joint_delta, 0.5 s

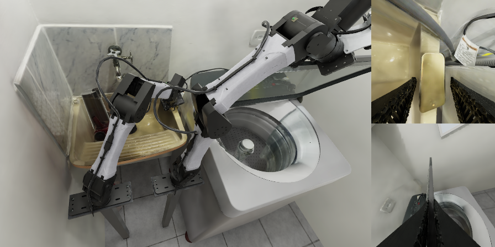R joints -86 96 142 -63 -2 24, 40 -555 709, 11 -95 -31, -92 2 -40, 10. L joints -45 131 95 -19 -9 -51, 421 -231 209, 51 -28 -82, 6 -93 36, 66. Camera -255 15 904, 58 -30 -76, -29 -94 15

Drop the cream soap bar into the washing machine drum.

R499503487511513506490 L500492495494499501467
